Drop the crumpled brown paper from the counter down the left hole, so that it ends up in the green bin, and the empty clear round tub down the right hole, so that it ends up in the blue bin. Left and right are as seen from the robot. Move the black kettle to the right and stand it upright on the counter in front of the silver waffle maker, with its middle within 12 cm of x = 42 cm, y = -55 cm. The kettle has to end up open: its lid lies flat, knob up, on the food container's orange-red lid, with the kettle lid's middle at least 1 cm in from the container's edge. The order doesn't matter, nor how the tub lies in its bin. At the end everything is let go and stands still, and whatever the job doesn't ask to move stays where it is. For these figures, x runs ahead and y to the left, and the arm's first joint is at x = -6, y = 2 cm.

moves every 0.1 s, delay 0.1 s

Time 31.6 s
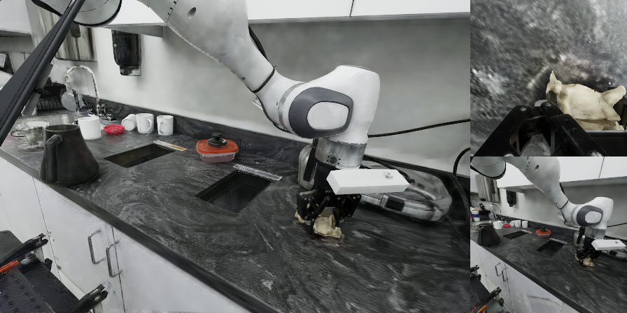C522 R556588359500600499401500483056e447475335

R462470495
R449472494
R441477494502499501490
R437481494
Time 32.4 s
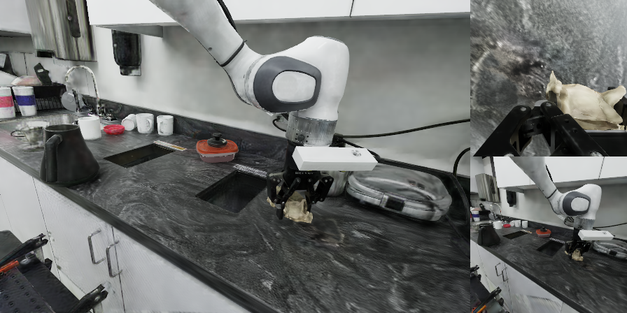C522 R534578358497600498402497483056e432459331

R438490502503499497490
R439490502503499497490
R440491504503499497490
R440491506503499497490
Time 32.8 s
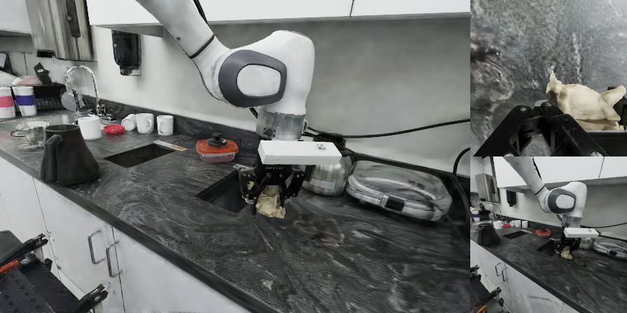C522 R519577359497600498402497482056e423452327

R441492509503499497490
R441492512503499497490
R443492515503499497490
R444492517503499497490
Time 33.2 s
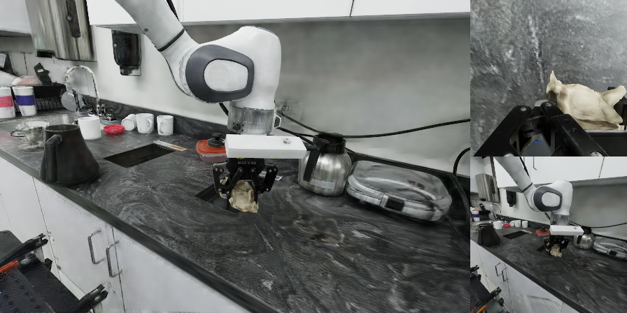C522 R505576362497600498402497482056e415447323

R446493519503500497490
R447493520503500497490
R449494522503499497490
R450494523503499497490
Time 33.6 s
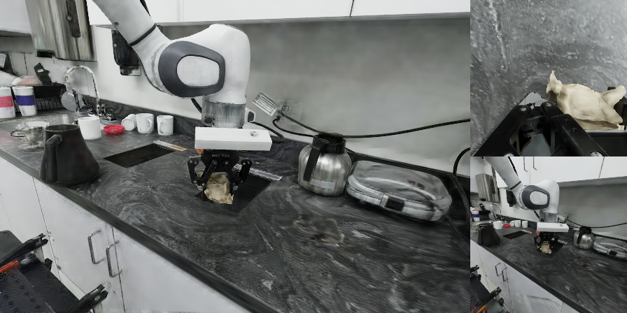C522 R492576369497600498402497483056e408444320

R452495524502499496490
R453495525502499496490
R455495527503500497490
R456495528503500497490
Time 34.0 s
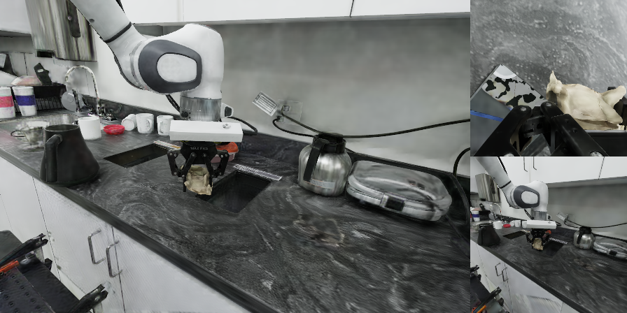C522 R481575376497600498402497482056e404443319

R458496528503500497490
R458496529503500497490
R459497530503499497490
R461497531503499497490
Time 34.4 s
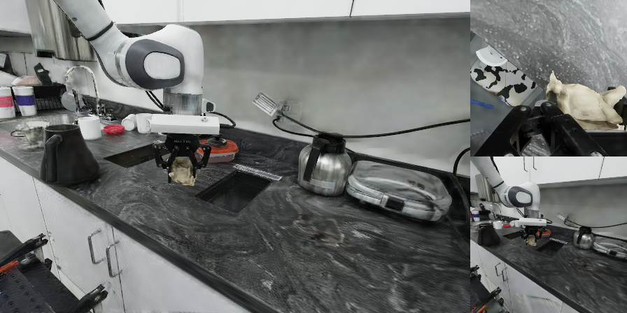C522 R468575387498600498402497483056e400443319

R462497531503500497490
R463497532503500498490
R464498533503500498490
R466498534503500498490
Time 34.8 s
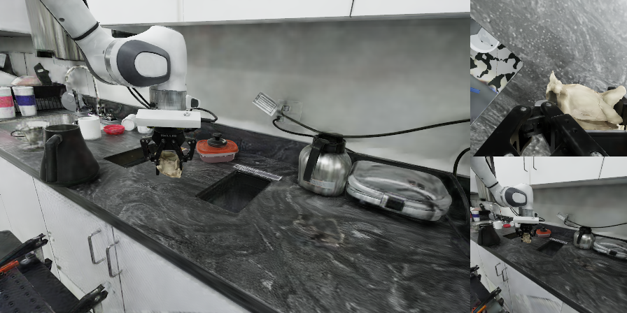C522 R458575397498600498402498483056e398443321

R467498537503500498490
R469499539
R470501540
R471503541
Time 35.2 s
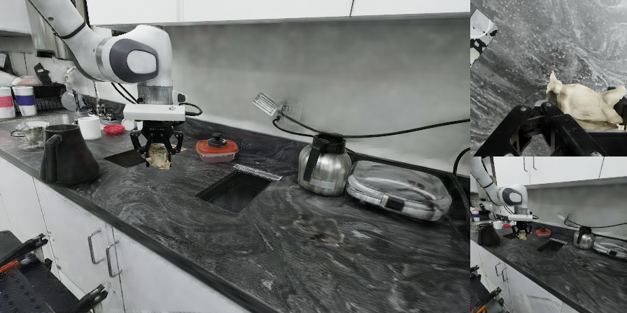C522 R448574407500600499401500483056e397443323

R471504542
R472505542
R472505542
R473504542500500500490
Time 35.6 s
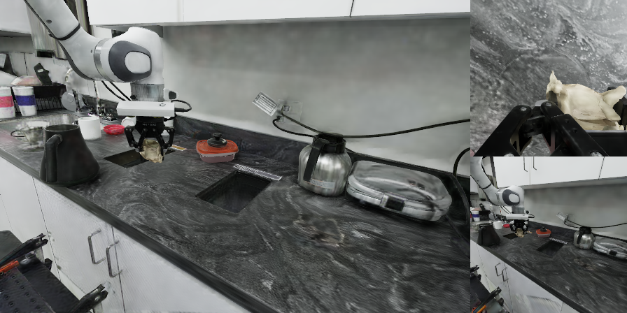C522 R440574419500600500401500483056e398444329

R473504542
R473504542
R472504541
R472505541
